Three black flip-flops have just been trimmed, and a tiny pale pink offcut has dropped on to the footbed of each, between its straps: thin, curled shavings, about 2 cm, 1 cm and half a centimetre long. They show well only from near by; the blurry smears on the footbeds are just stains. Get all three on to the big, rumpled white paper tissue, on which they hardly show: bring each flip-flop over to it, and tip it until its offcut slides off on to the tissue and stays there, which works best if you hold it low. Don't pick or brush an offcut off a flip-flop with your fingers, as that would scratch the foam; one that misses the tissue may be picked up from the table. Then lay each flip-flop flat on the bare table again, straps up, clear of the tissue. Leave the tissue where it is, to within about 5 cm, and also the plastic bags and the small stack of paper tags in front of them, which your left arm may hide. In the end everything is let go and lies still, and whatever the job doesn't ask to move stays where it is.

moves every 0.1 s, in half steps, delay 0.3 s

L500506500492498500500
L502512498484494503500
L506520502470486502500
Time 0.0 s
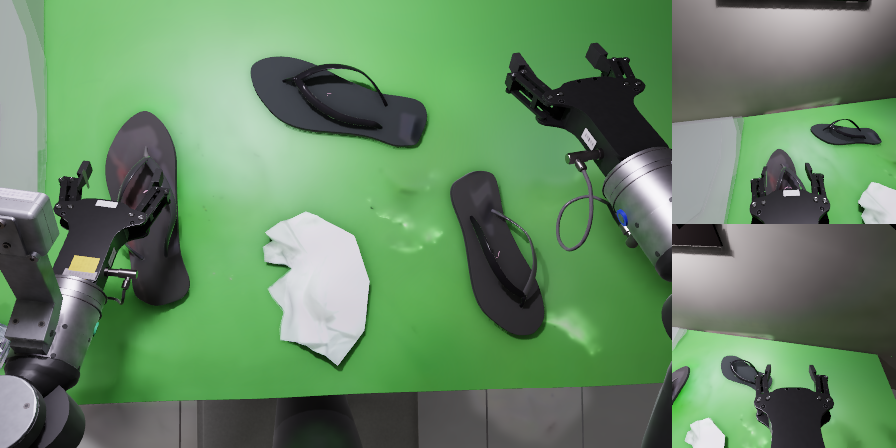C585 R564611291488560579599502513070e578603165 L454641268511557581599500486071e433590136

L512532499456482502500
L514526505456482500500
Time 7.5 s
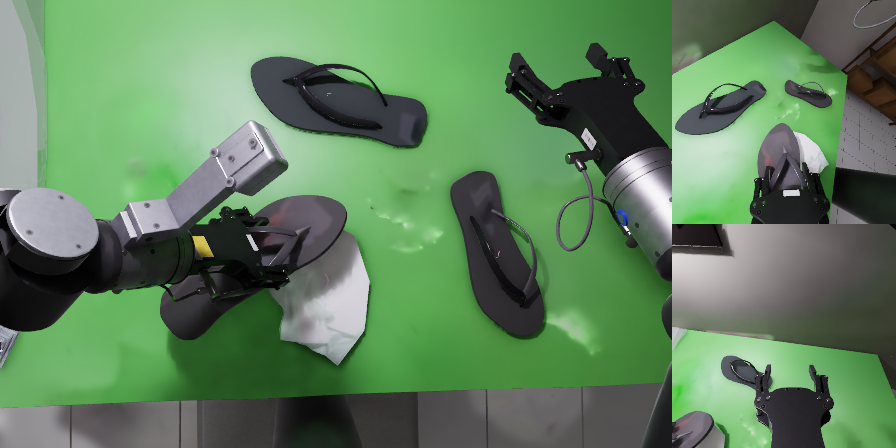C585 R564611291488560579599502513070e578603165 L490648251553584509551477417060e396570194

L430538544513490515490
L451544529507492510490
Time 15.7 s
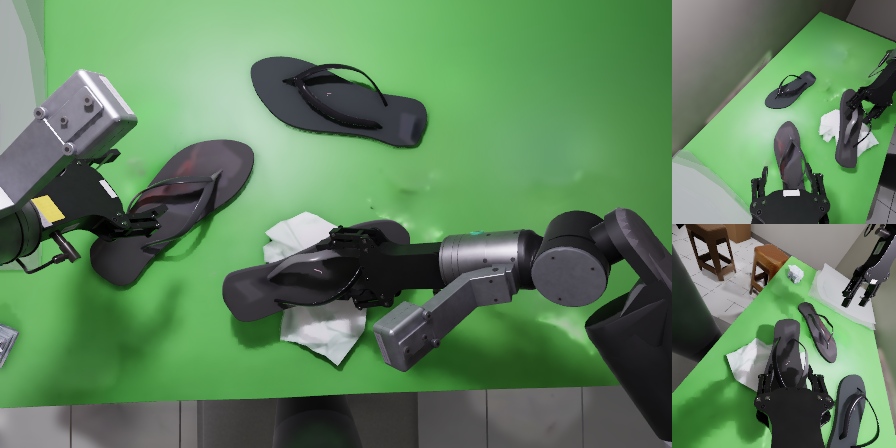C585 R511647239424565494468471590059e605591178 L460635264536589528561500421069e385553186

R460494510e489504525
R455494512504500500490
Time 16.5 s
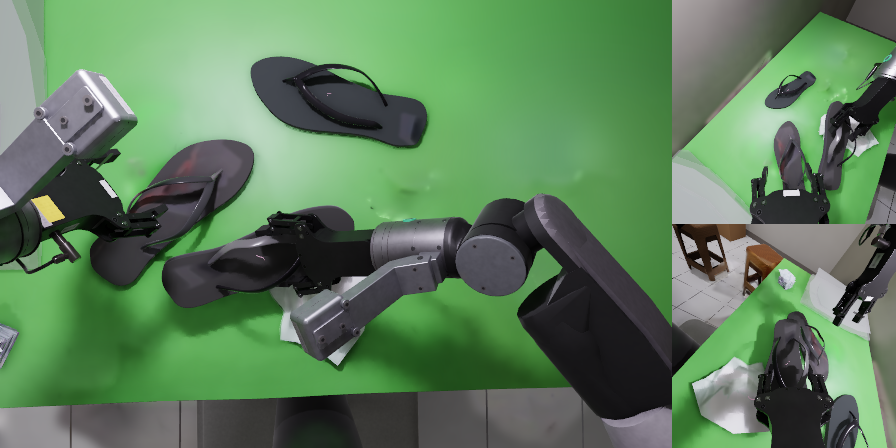C585 R491647244423564497469467589059e594596186 L460635264536589528561500421069e385553186

R423490518504500502490
R423490518506500504490
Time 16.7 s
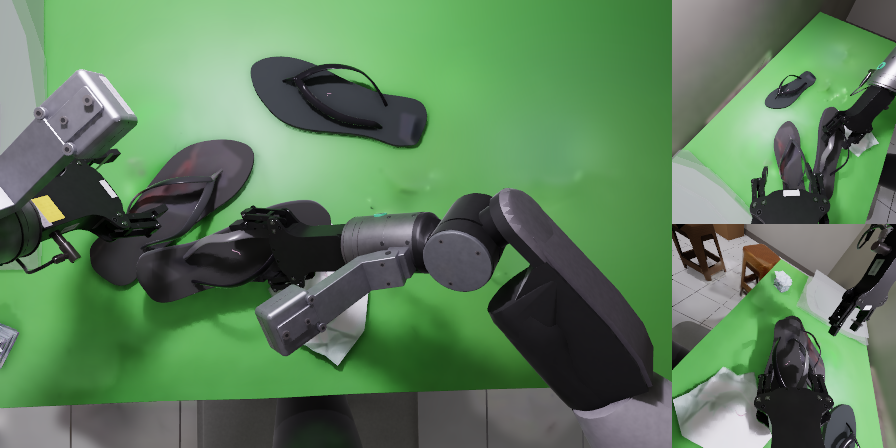C585 R484646246423564498469466589059e589598189 L460635264536589528561500421069e385553186

R423492516
R425492518504500502490
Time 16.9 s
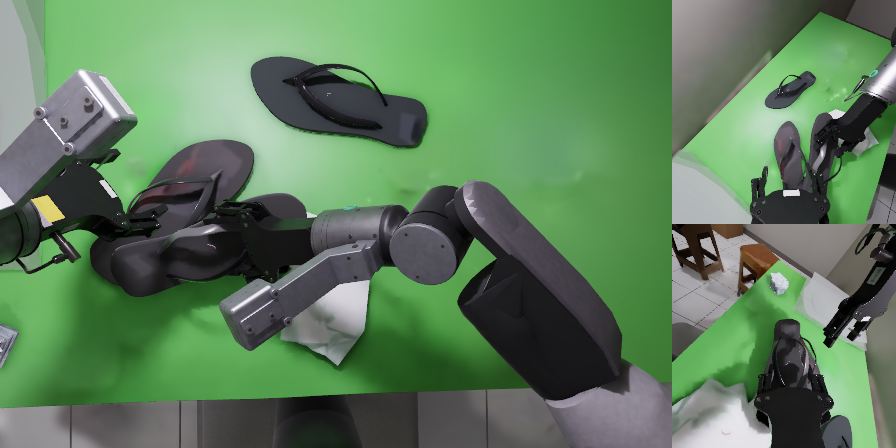C585 R477646248423564499469465588059e584599192 L460635264536589528561500421069e385553186

R423490518
R452492508
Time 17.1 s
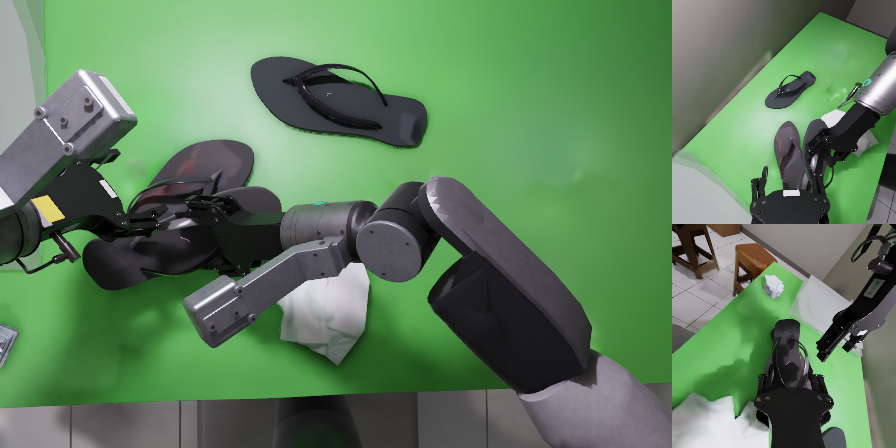C585 R471646249423564500469463588059e580600193 L460635264536589528561500421069e385553186

R480492503
R490492499
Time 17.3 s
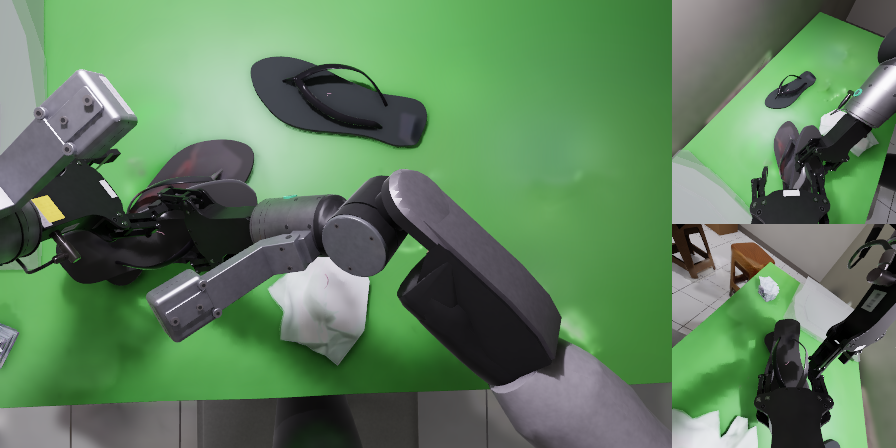C585 R462646252423564501470462587059e573600197 L459635264536589528561500421069e385553186

R494496496
R496496496
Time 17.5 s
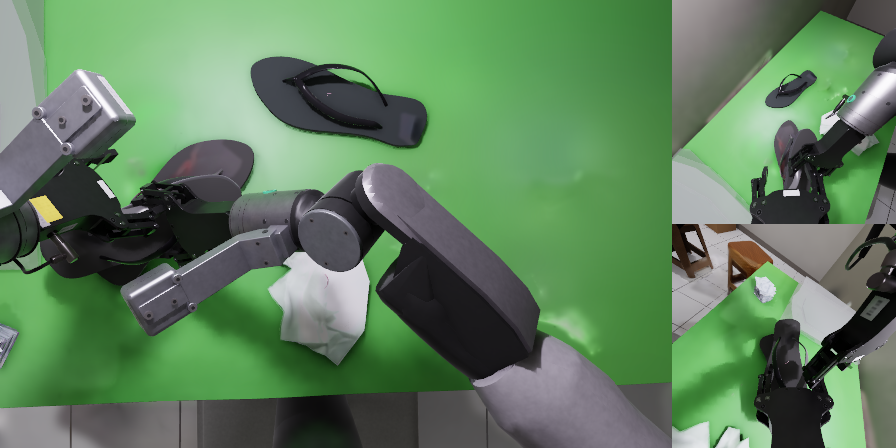C585 R461645252423564501470462587059e571600198 L459635264536589528561501421069e385553186

R496496496
R496496496
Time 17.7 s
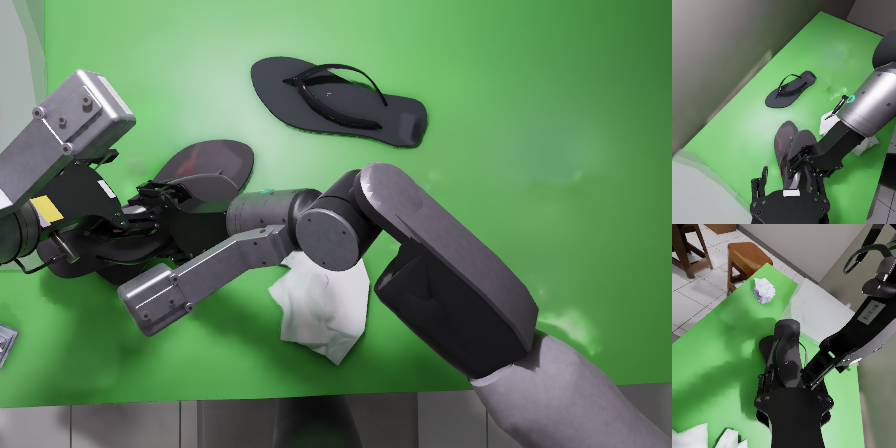C585 R460645252423563501470461587059e571600198 L459635264536589528561500421069e385553186

R496496496
R496496498
R498498498
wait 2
R514500495
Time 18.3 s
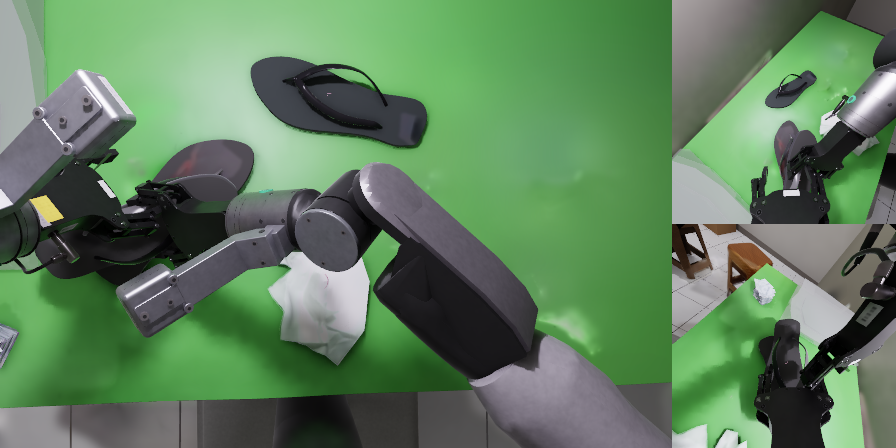C585 R460645252423563501470461587059e571600198 L459635264535589528561501421069e385553186

R528500493
R567500485
R599502479 L492500504
R629508471496500496490 L490500507
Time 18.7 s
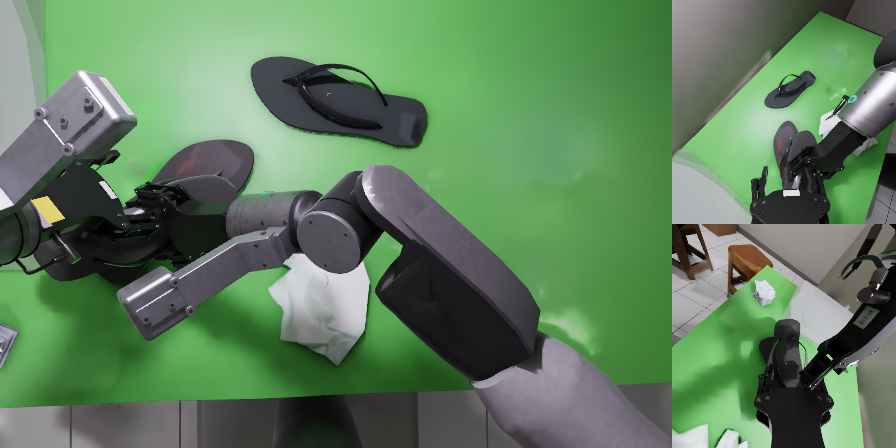C585 R461643251422562501470461587059e573600197 L460635263537589527560499420070e385553186

R652516466494500492490 L469506516502494508500
R679530467491502488490 L441514527505490516500
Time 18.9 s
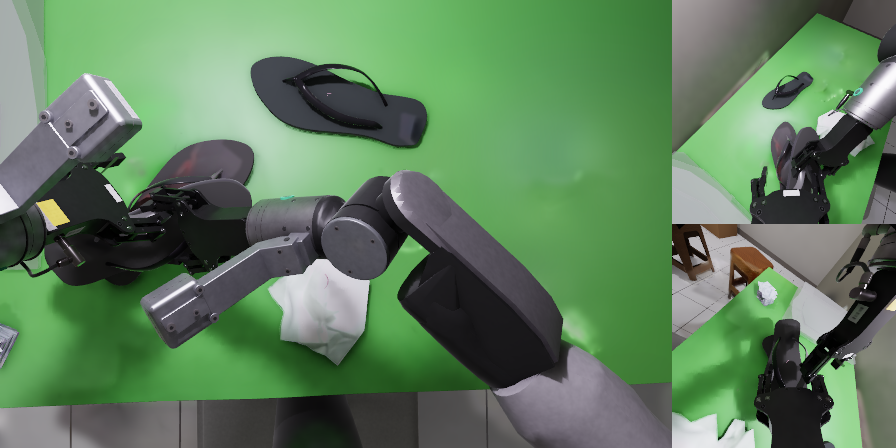C585 R468641249420561501470459586059e579600194 L464634261541588526559496419071e386554186

R675528467492504490490 L422518534505488520500e496490496
R627526475492502492490 L465506514500494508500
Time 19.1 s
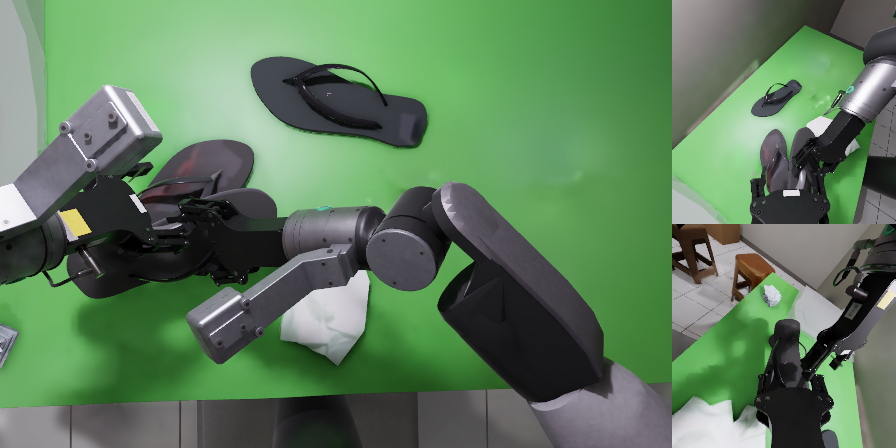C585 R476640247420560499470461587059e586598190 L469633260545586524557493418071e386554186

R607528481492502494490
R574524490494502496490 L502502496
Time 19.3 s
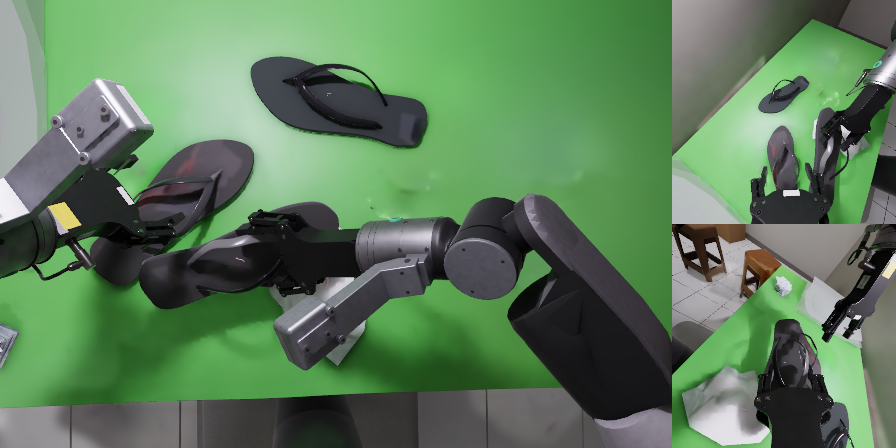C585 R497643242422562497469465588059e599594183 L459635264535589529561501421071e386554186

R552524497496502494490e530476496 L502502496
R528514501e518484503 L502502496
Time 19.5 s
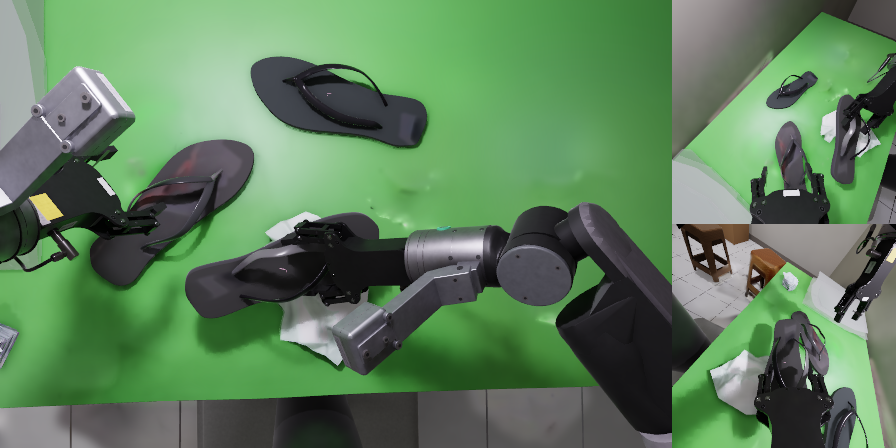C585 R506644239422563495468468589059e605591180 L459634265535589529561501421071e385553186

R518510503 L502502496
R508504506 L502502496
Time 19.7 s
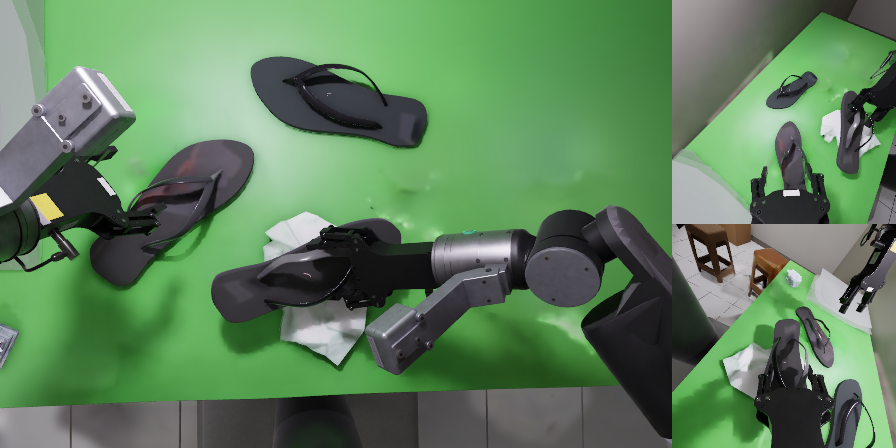C585 R511646238423563494469470590059e608589179 L459634265535589529561501421071e386553186

R508504506
R508504506
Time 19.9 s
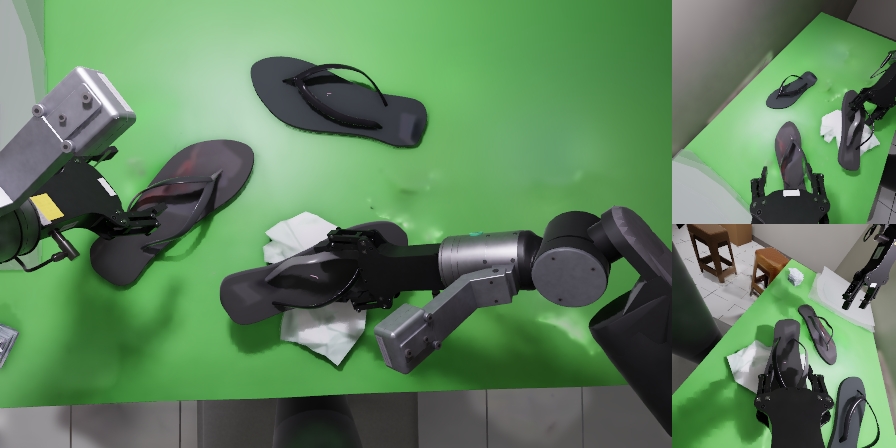C585 R512647238423564494468471590059e609588179 L459634264536589528561501421071e386553186

R508504506
R506504506
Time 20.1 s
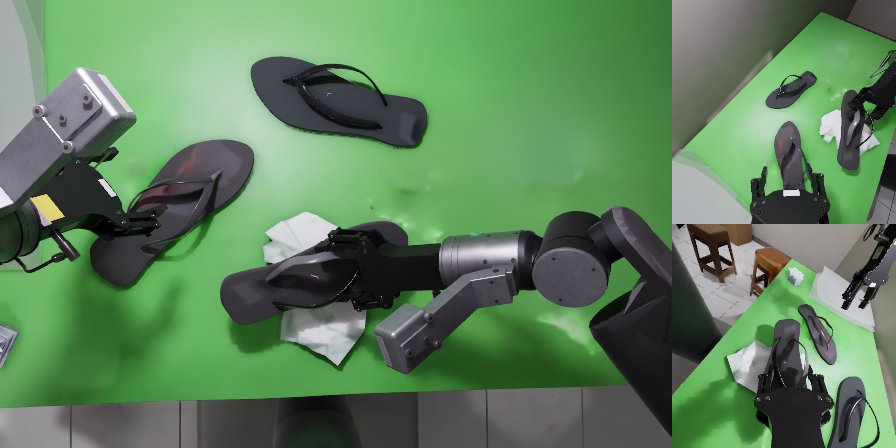C585 R512647238423564494468471590059e609588179 L459635264536589528561501421071e386553186

R504502504
R502500504
hold
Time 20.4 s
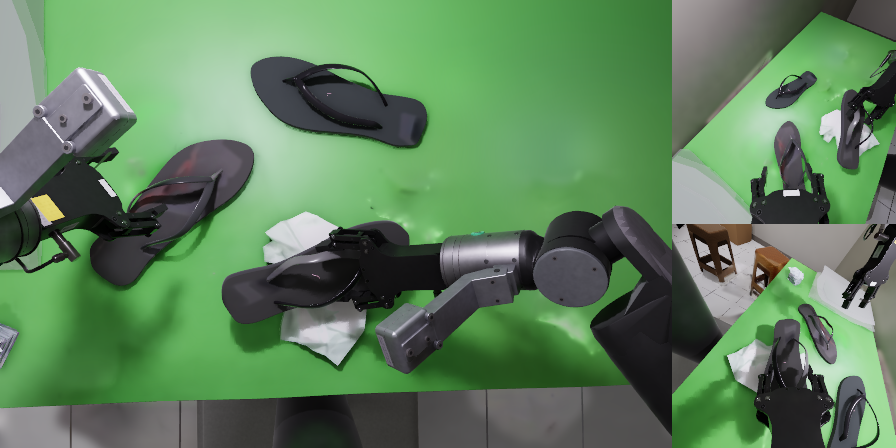C585 R513647238423564494468471590059e609588179 L459635264536589528561500421071e386553186

hold
hold
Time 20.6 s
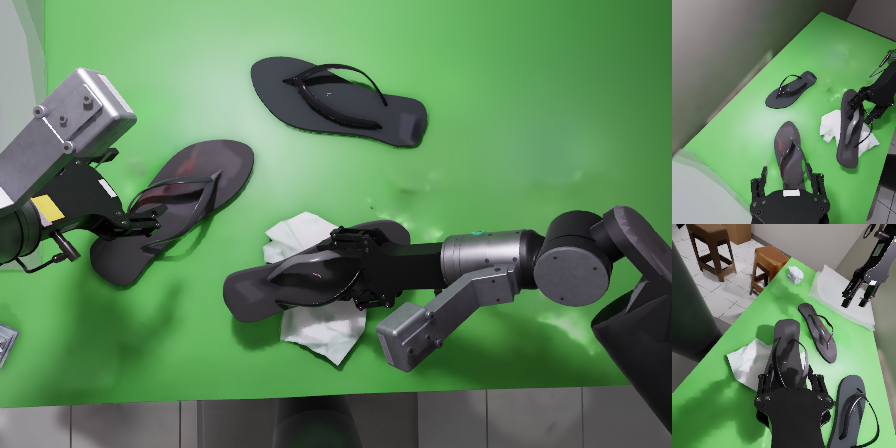C585 R513647239424564494468471590059e609587179 L459635264536589528561500421071e386553186

hold
R502500498508500502490
R502500496518500503490
R501500486528500507490
R501500482534500508490
R503500474534498506490
